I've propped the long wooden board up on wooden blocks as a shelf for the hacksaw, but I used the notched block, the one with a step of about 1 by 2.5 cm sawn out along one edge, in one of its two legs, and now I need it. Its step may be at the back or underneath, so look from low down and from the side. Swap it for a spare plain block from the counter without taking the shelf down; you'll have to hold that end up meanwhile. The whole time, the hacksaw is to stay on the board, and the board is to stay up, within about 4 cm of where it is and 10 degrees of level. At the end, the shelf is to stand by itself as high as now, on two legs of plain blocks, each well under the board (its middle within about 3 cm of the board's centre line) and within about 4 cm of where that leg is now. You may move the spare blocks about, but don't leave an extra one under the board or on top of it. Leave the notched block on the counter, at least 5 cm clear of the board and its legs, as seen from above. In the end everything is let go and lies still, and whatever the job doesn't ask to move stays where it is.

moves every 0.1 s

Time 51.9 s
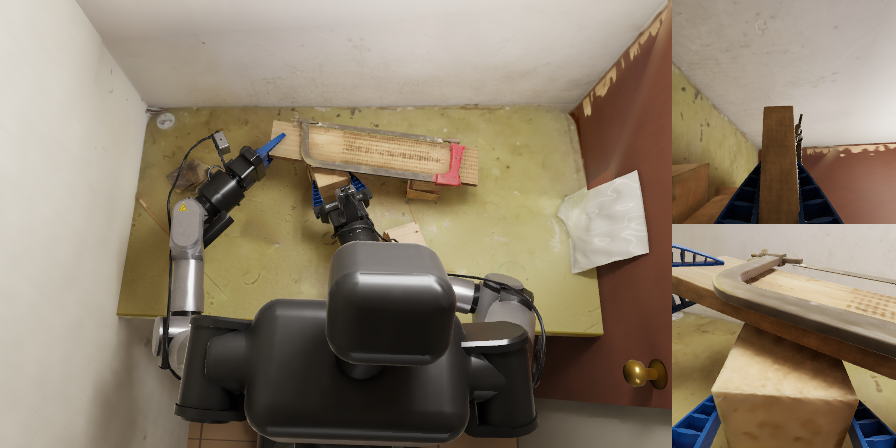C573 R499787368465521591593499536079e585760283 L473772386567504574507400499021e427764270

R498501504
R498500505
R498500505500501500490
R497500505
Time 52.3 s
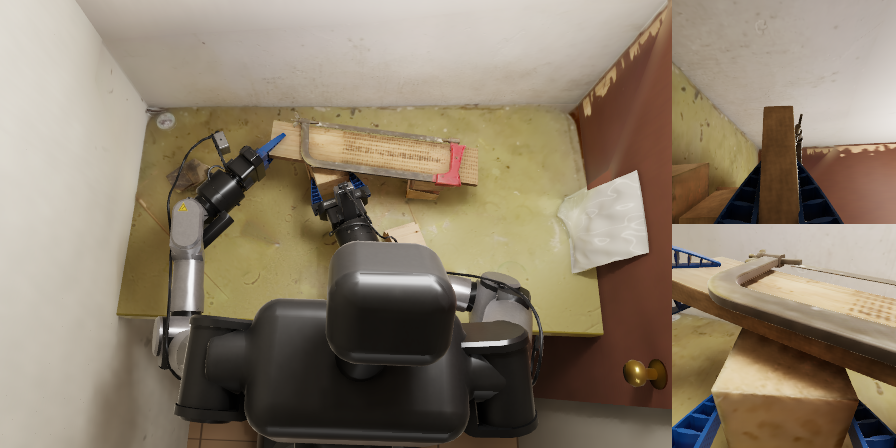C573 R499787369466521591594499535079e583760284 L473772386567504574507400499021e427764270

R498501504
R499501505500501500490
R498500504
R498500504
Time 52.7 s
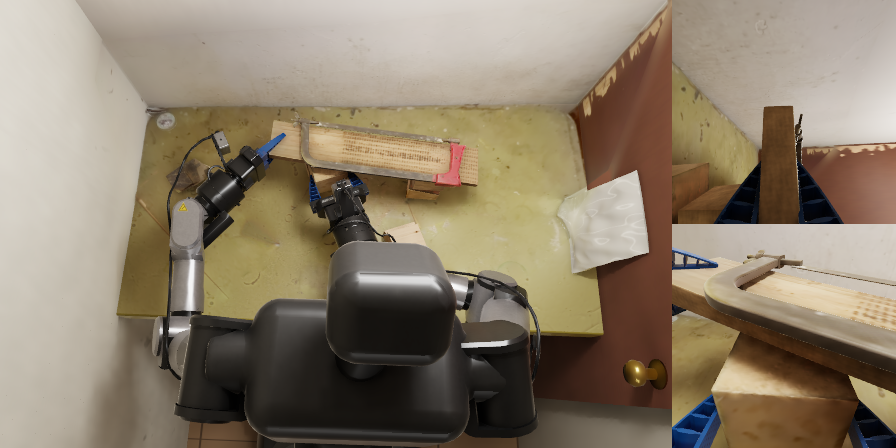C573 R498787371466521592594499534079e582760285 L473772386567504574507400499021e427764270

R499500504
R498500504500501500490
R498500505
R498501505
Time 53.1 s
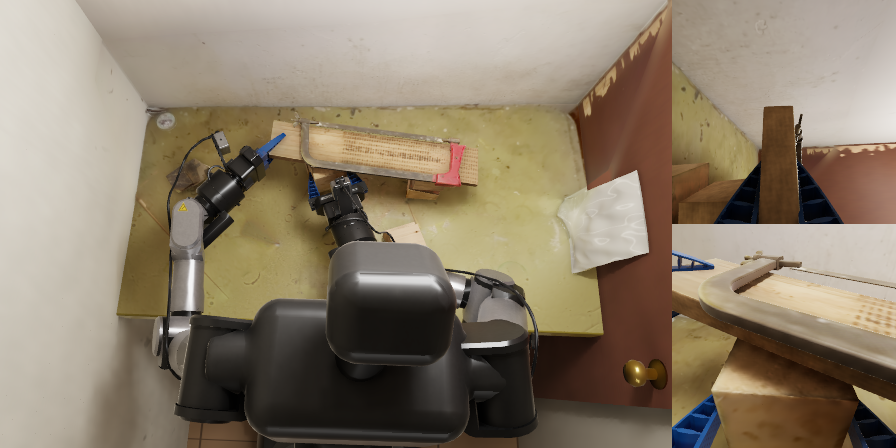C573 R498787373468521592594499533079e580760286 L473772386567504574507400499021e427764270

R499501505
R498500504500501500490
R498500504
R498500504
